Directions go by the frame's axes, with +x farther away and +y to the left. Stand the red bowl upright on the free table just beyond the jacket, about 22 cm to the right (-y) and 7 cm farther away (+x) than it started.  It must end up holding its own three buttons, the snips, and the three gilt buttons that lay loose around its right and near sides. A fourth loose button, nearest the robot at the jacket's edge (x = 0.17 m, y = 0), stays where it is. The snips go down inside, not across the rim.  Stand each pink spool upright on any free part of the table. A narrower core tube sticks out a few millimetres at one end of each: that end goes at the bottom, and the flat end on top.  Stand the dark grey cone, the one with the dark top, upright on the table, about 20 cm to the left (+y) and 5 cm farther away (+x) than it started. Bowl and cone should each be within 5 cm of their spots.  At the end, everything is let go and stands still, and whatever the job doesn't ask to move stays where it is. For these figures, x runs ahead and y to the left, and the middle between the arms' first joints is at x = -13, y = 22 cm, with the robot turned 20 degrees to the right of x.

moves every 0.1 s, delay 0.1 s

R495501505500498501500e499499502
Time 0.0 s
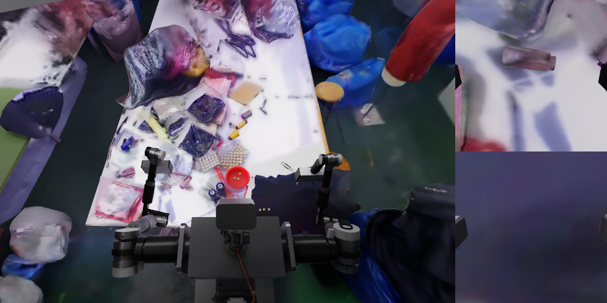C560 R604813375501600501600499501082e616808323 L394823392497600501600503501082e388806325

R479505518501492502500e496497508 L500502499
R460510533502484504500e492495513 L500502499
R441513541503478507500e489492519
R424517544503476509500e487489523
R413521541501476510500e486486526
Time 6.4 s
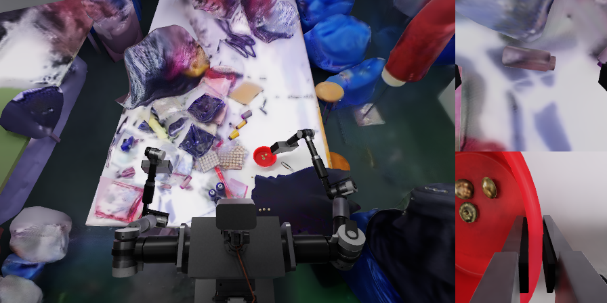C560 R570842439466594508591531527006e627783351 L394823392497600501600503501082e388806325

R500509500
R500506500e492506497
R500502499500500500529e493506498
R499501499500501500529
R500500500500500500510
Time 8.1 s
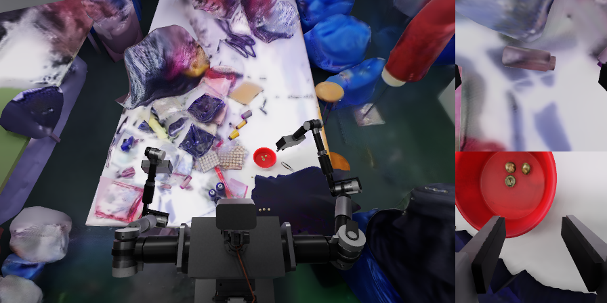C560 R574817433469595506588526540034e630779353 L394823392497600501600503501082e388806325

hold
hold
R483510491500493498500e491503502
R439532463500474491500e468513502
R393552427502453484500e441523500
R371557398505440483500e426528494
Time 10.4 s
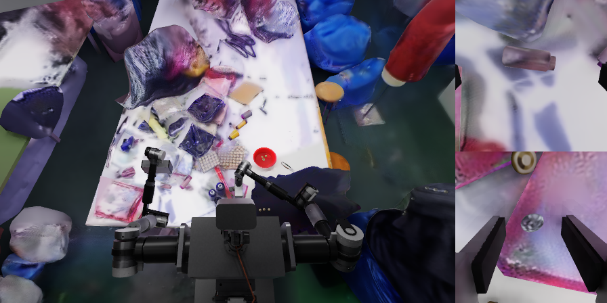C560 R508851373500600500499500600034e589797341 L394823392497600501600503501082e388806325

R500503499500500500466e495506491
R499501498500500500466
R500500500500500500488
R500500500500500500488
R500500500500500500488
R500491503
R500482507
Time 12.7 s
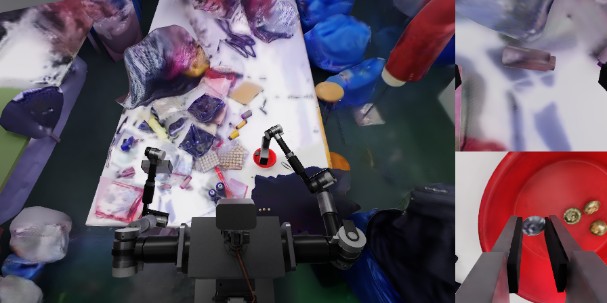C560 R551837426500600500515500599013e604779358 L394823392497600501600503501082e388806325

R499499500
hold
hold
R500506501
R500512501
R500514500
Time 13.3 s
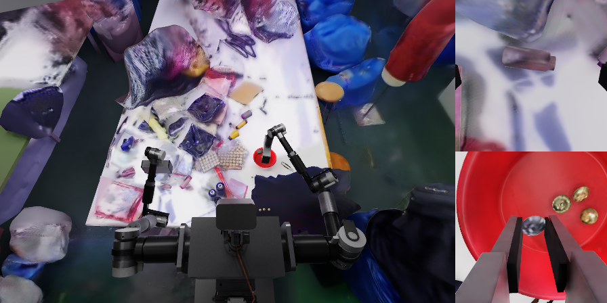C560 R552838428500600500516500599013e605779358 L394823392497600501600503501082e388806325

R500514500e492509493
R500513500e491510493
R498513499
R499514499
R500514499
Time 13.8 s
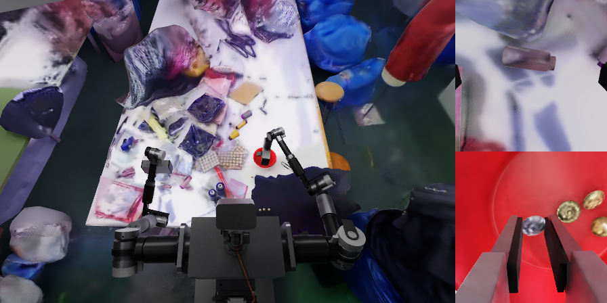C560 R552845428500600500516500599013e603783356 L394823392497600501600503501082e388806325

R500510499
R500506500e493506495
R500503500500500500514e493505496
R499501499500500500514
hold
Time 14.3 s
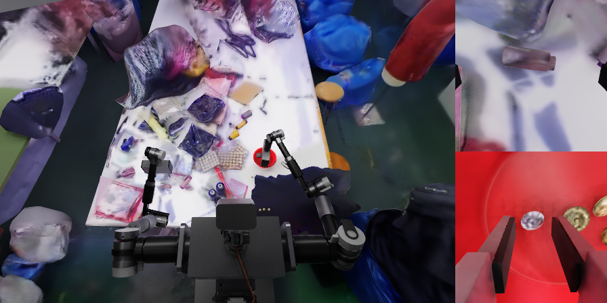C560 R553849428500600500516500599025e601785354 L394823392497600501600503501082e388806325

hold
hold
hold
R499491500
R499482499
R497470497
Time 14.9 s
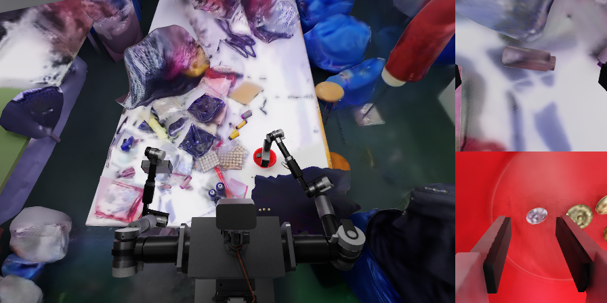C560 R553848427501600499516500599027e601785354 L394823392497600501600503501082e388806325

R494461495
R487458489501492500500
R482458483501484500500e490497502
R489477490500490500500e490501499
R495494499
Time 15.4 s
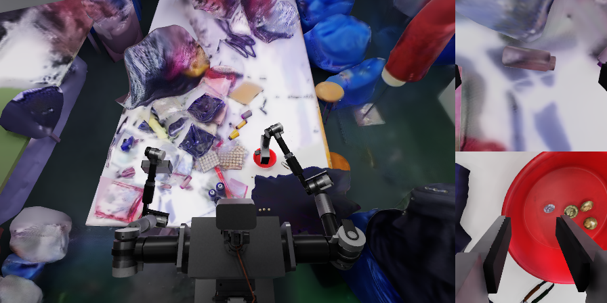C560 R547827422501600500503500600027e599782357 L394823392497600501600503501082e388806325

hold
hold
hold
R469517475500491499500e487512490
R402546412500469498500e457535468
R422535428499475499500e465527474
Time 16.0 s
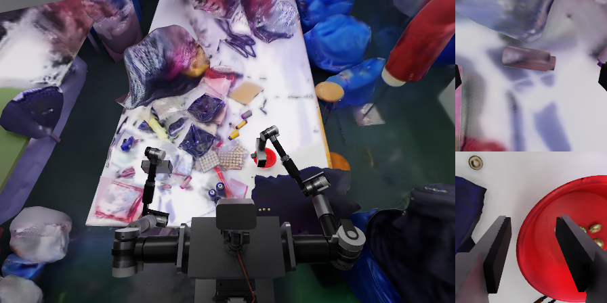C560 R535832412502600501490500599027e595785354 L394823392497600501600503501082e388806325

R414530403499471501500e459526466
R409526391500468502500e458527462
R449514434499482502500e475514478
R492502488500497501500
hold
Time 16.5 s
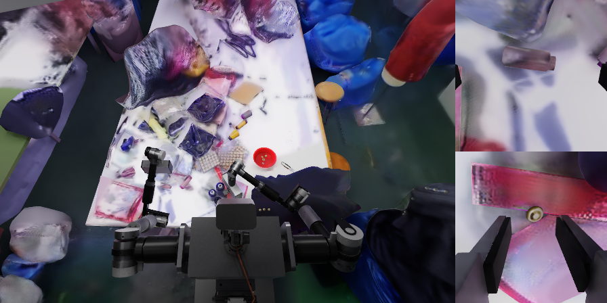C560 R499845371500600500449500586027e577797339 L394823392497600501600503501082e388806325

hold
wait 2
R500504500
R499509501
R499510500
R500510500
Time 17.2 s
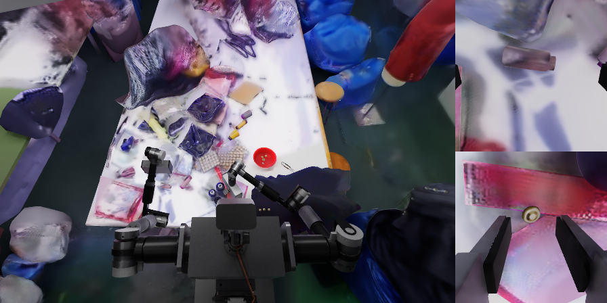C560 R499847372500600500449499586027e578797338 L394823392497600501600503501082e388806325

R500510500
R501510499
R501508499
R500506500
R500503500500500500473
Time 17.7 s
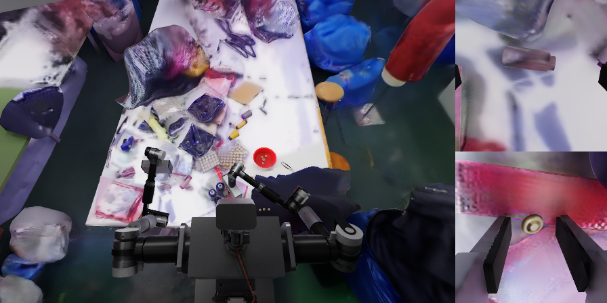C560 R499852372500600500449500586027e578799337 L394823392497600501600503501082e388806325

R500501500500500500473
R500500500500500500491
R500500500500500500491
R500500500500500500491
R503491502
R505482504
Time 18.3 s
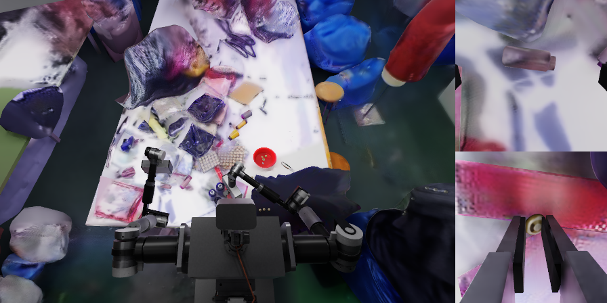C560 R499852372500600500449500586009e578798338 L394823392497600501600503501082e388806325

R512470512
R518461519
R522459524500508500491
R525458526500516500491
R514476515500510500491
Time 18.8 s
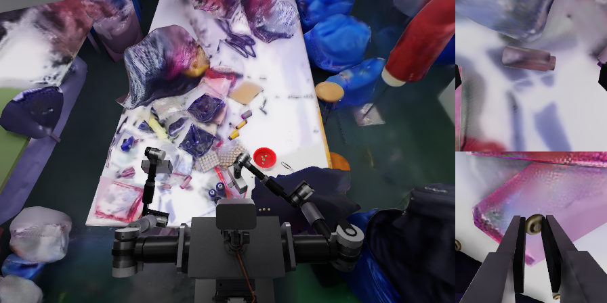C560 R508834380500600500456501590009e581794344 L394823392497600501600503501082e388806325

R503494505
hold
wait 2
R511503515500506500492e506499503
R540510554500522500492e521493510
R578514590500538499492e537486518
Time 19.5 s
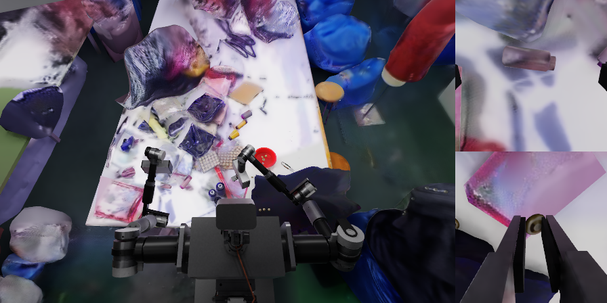C560 R515831389500600500470500595009e585791347 L394823392497600501600503501082e388806325

R604514600500545499492e545482520
R605510584500541500492e543482516
R574506550500527501492e529488509
R530501518500510500492e512495503
R506500503
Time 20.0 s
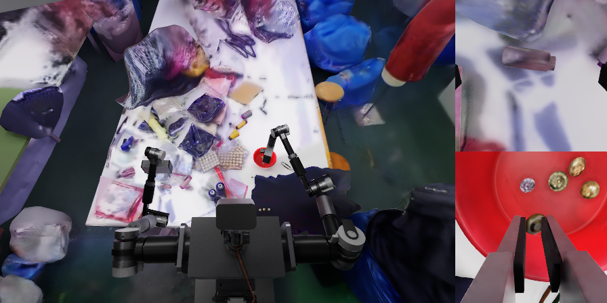C560 R557837428500600500533500595009e602784355 L394823392497600501600503501082e388806325

hold
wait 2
R500506500
R500512500
R500513500
R500513500
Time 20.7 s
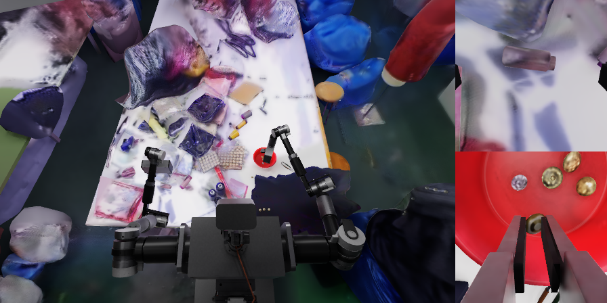C560 R558839429500600500533500594009e602784355 L394823392497600501600503501082e388806325

R500514499
R500514499e493508493
R500514500e492508493
R498514499
R500510499
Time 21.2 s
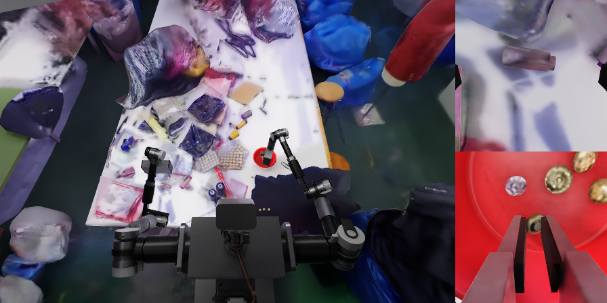C560 R558847429501600500533500594009e600787352 L394823392497600501600503501082e388806325

R500506499
R500502500500500500518
R500500500500500500518
R500500500500500500505
hold
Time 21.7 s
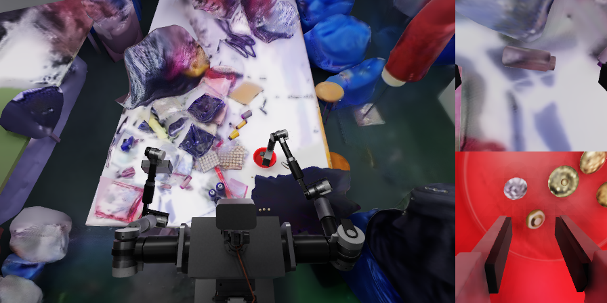C560 R558849429500600500533500594026e600787352 L394823392497600501600503501082e388806325

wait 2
R500491500
R499482499
R496471497
R494461495
R487458489e490498501
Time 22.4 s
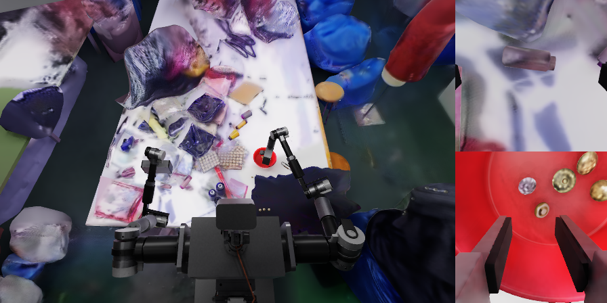C560 R557840427501600499533501594026e599786353 L394823392497600501600503501082e388806325

R482458483e485500499
R485476490
R496495498
hold
hold
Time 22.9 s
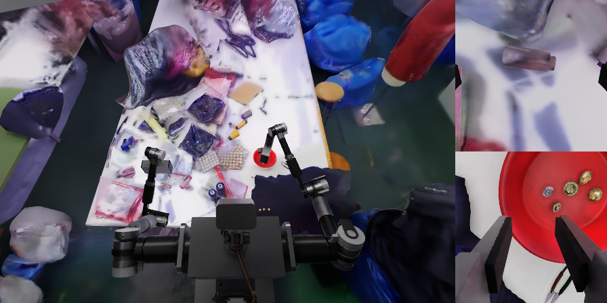C560 R552827423501600500533500595026e595786352 L394823392497600501600503501082e388806325

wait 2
R479518481e491514488
R441546442e475538463
R433547431e471540457
R464524461e485520477
R493505491
hold
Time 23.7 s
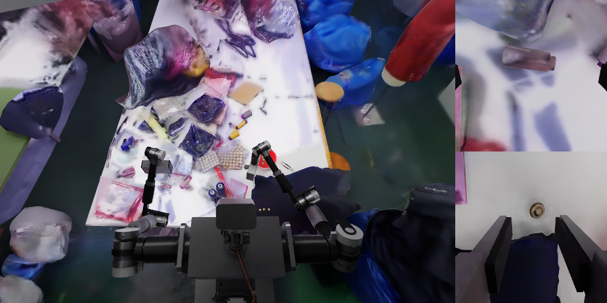C560 R532842402501600500533500594026e588797341 L394823392497600501600503501082e388806325

hold
hold
R500505501
R500511501
R500512502
R501512501
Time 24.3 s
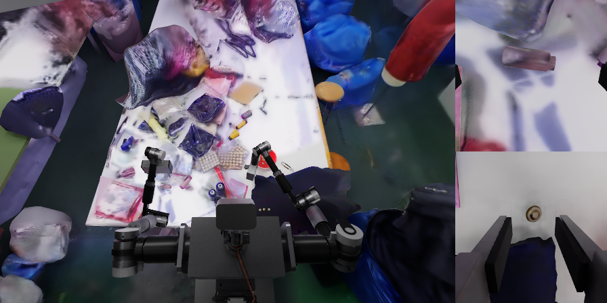C560 R532844403500600500533500594026e588798340 L394823392497600501600503501082e388806325

R501511500
R500512500
R500512500
R500512500
R500509499
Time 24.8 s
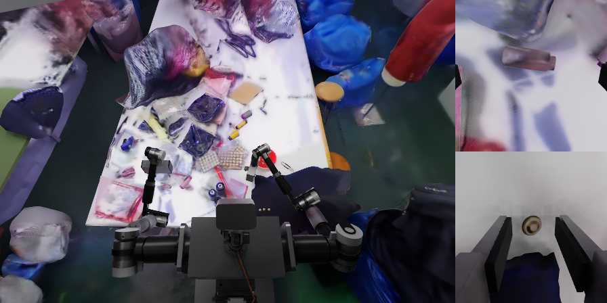C560 R532850403500600500533500594026e588799339 L394823392497600501600503501082e388806325

R500505499
R501502500500500500474
R500501500500500500474
R500500500500500500490
R500500500500500500490
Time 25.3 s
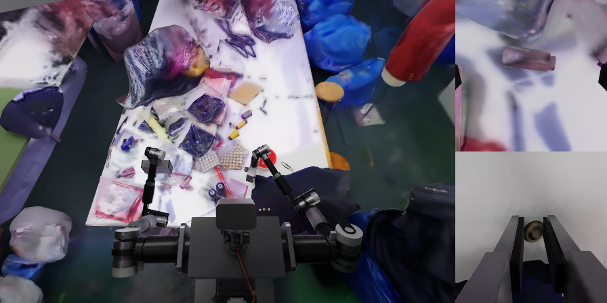C560 R532852403500600500533500594011e588799339 L394823392497600501600503501082e388806325

R500500500500500500490
R502491503
R504482506
R508470515
R512461523
R515458530503506505490
R517457533506511511490
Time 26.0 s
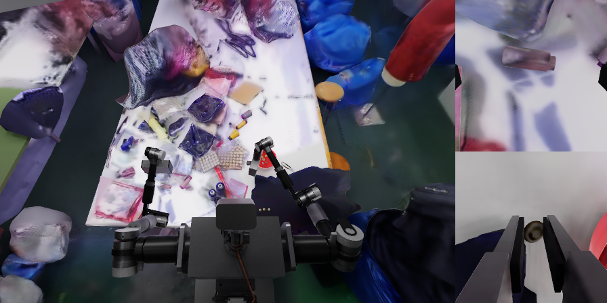C560 R536839410499600500535500594011e589794345 L394823392497600501600503501082e388806325

R512477518503507507490
R504495505
hold
hold
hold
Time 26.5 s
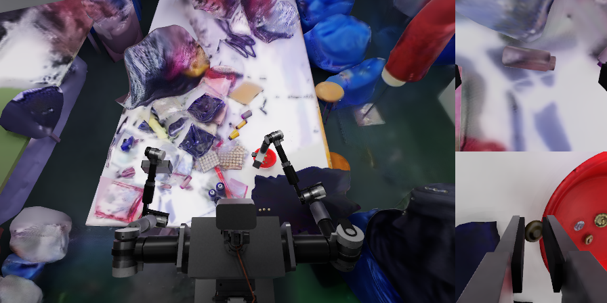C560 R540830417491600504542500591010e593792347 L394823392497600501600503501082e388806325

R508506517501502502490e502498502
R525518546503507506490e506495505
R530520548503508506490e507494505
R516510521501504503491e503497503
R503501503
hold
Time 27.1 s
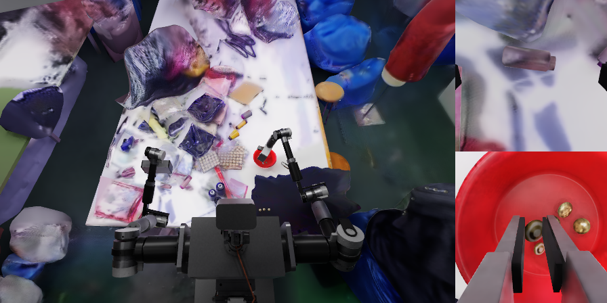C560 R548837432485599509550500587010e595790349 L394823392497600501600503501082e388806325

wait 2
R499506500
R499512500
R500514499
R500514499
R500514499
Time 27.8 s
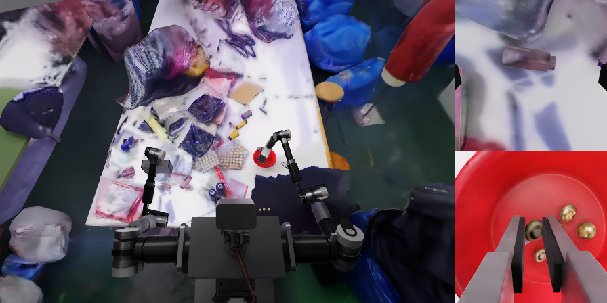C560 R548841432485598509550500587010e595791348 L394823392497600501600503501082e388806325

R500514499
R500514500
R500514500
R500509499
R500505499
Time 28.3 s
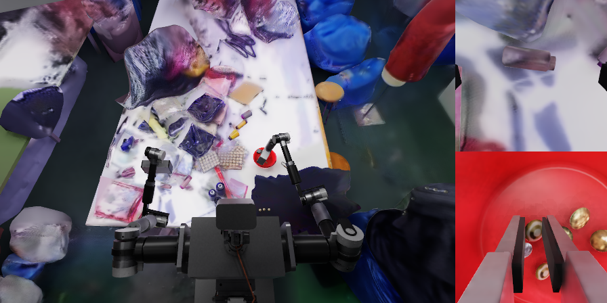C560 R548848432485598509550500587010e595793346 L394823392497600501600503501082e388806325

R500503500500500500517
R501501500500500500517
R501500500500500500505
hold
hold
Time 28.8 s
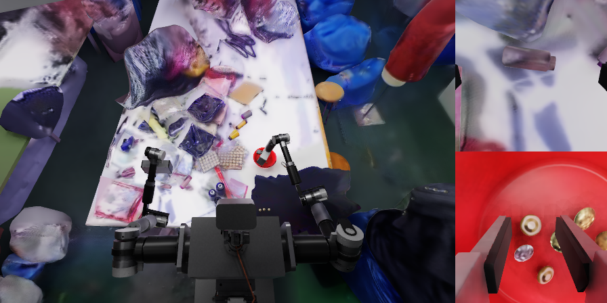C560 R548849432485598509550500587027e595793346 L394823392497600501600503501082e388806325

hold
R500491500
R500482500
R505470500
R509461499
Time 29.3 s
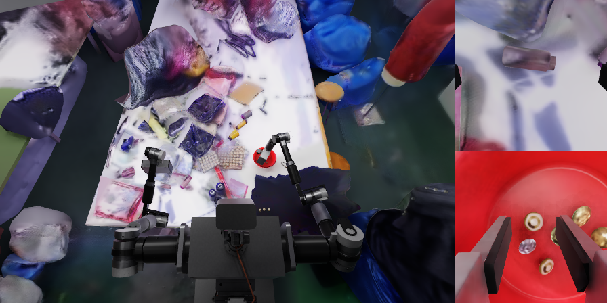C560 R548844431485599508549500587027e595792347 L394823392497600501600503501082e388806325

R518458498500500500511
R525458496500500500511e510494505
R516477498e505498502
R503495501
hold
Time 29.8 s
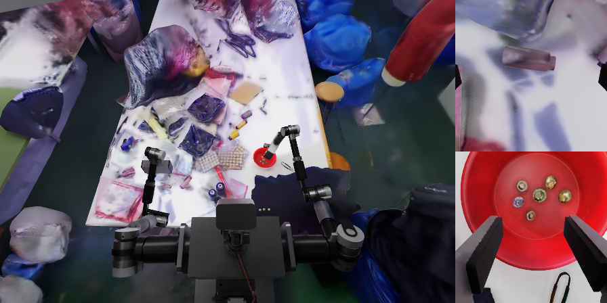C560 R556827430485598508549500587037e600790349 L394823392497600501600503501082e388806325

hold
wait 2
R538520494497506496500e517509491
R610554477491518488500e549522473
R624558469490520486500e554523468
R564529481495509493500e528511482
